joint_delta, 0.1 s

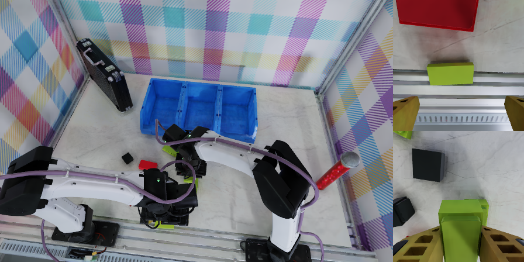R joints 55 109 78 -53 2 55, 217 -1 65, 8 8 -99, 0 -100 -8, 31. L joints -77 88 56 -55 1 -81, 54 50 70, -2 -5 -100, 6 -100 4, 88. Camera -128 -44 833, 57 4 -82, 10 -99 2

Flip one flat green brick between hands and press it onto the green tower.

R500512480478491506493 L501501489490488491501
